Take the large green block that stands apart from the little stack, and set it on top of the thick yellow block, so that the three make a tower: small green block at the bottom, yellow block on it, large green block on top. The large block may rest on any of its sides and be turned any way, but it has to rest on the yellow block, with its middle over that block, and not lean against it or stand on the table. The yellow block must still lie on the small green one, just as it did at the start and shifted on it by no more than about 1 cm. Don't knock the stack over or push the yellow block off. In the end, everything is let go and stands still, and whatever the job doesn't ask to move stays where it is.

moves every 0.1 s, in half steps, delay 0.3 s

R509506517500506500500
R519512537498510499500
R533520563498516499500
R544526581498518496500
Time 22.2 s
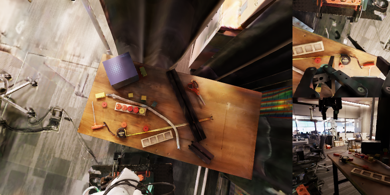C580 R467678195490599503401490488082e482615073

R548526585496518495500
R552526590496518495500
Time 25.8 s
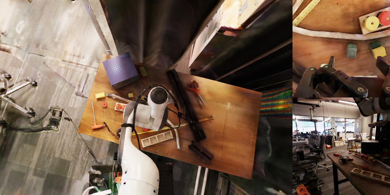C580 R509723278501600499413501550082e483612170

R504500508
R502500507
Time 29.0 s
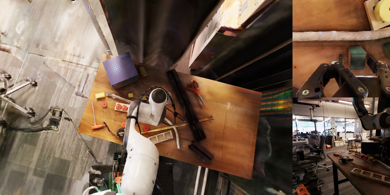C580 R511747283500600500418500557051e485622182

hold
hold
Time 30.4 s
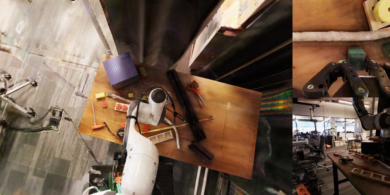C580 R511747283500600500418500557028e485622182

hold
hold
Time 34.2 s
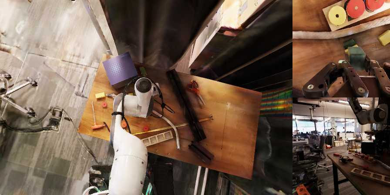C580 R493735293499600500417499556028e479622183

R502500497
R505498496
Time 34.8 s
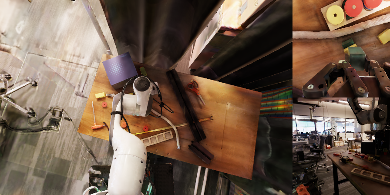C580 R492735293500600500418500557028e479623183

hold
hold
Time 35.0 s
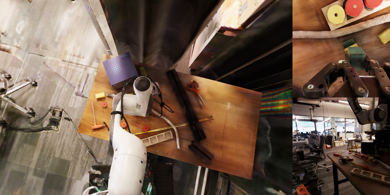C580 R493735293500600500418500557028e479623183

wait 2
R501504498
R501506498
R501510498
R498510499
R500510500
R499508502
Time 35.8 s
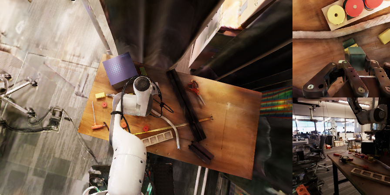C580 R493735293500600499418501557028e479623183

R499508502
R499506502
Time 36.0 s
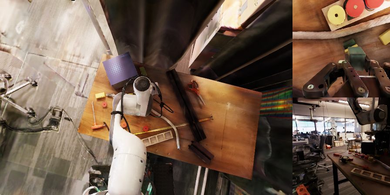C580 R493736293500600499418501557028e479623184

R499506504503500500528
R499506504503500500528
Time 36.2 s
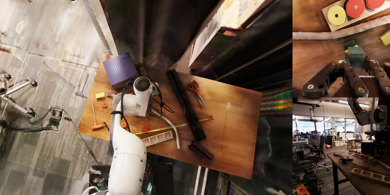C580 R493737293500600499418501557028e479623184

R499504504503500500528
R499504504504500501522
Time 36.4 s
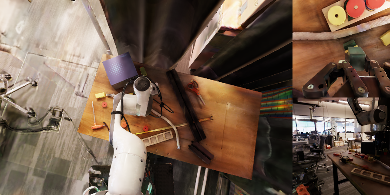C580 R493737293500600498418501557028e479623184

R499504504504500501513
R500502503
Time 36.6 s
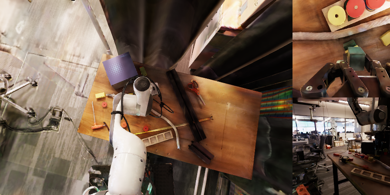C580 R493737293500600498418501557038e479623184

hold
hold
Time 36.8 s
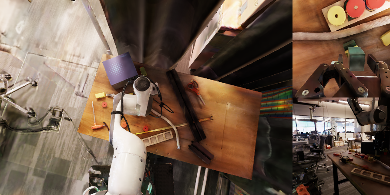C580 R493737293500600499418501557054e479624184

R498502496
R498500496
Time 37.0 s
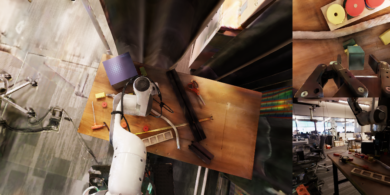C580 R493737294500600500418501557056e479624184

R498498496
R498496496
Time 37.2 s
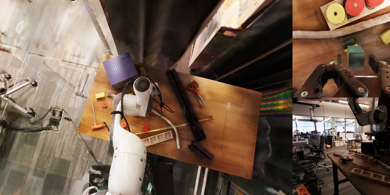C580 R493737294501600500418500557056e479624184

R498496496
R497472498
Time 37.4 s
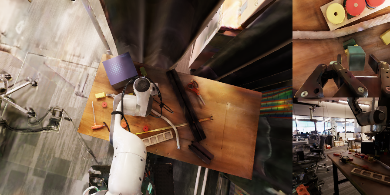C580 R493738294501600500418500557056e479624184

R497448498
R498408496
R498378493
R499370492
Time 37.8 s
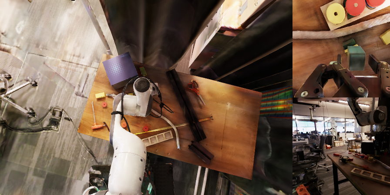C580 R493737294501600501418500557056e479623184

R500376493
R502418494
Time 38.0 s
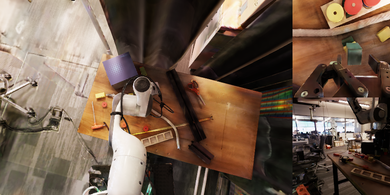C580 R493732294500600502418499557056e479621182

R502458494
R502488497494500498500
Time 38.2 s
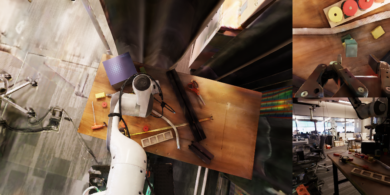C580 R492722294500600502418498557056e479618179

R502502497494500498500
R504502498494500498500
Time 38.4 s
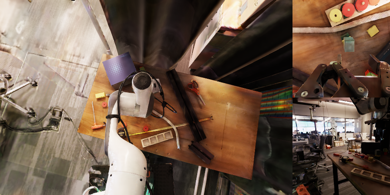C580 R492715294499600503418498557056e479616176

R503502500494500498500
R503502502
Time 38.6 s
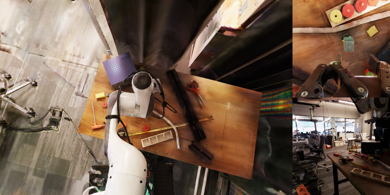C580 R492714293499600503418498557056e479616176

R505500506
R504500508
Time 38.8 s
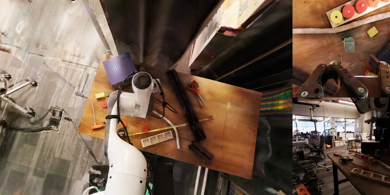C580 R492714293499600502418498557056e479616176

R502500507
R502500504
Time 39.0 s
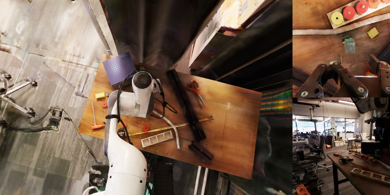C580 R492714292499600500418499557056e479616176

hold
hold
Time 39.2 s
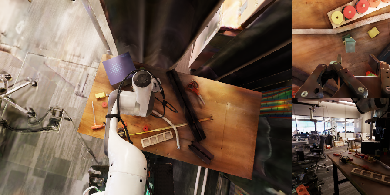C580 R492714293499600500418499557056e479617177

hold
hold
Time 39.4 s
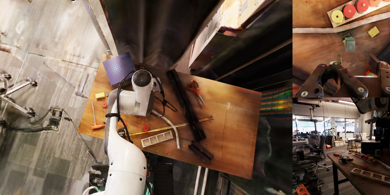C580 R493714293500600500417500556056e479617177

hold
hold
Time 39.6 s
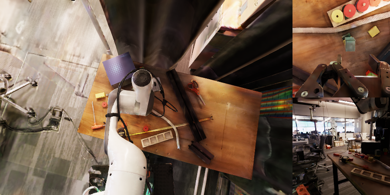C580 R493714293500600500418500557056e479617177

hold
hold
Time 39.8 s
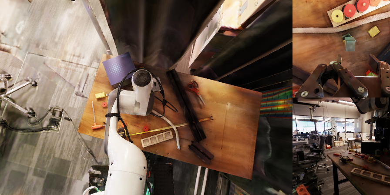C580 R493714293500600500418500557056e479617177

hold
hold
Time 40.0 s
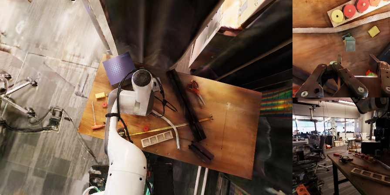C580 R493714293500600500418500557056e479617177

hold
hold
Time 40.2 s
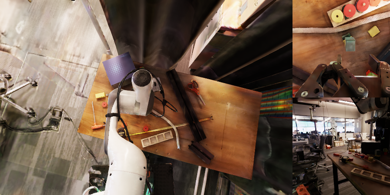C580 R493714293500600500418500557056e479617177

hold
hold
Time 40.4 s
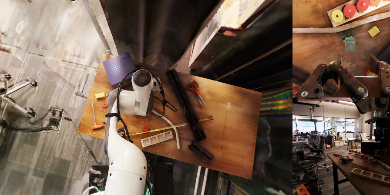C580 R493714293500600500418500557056e479617177

done
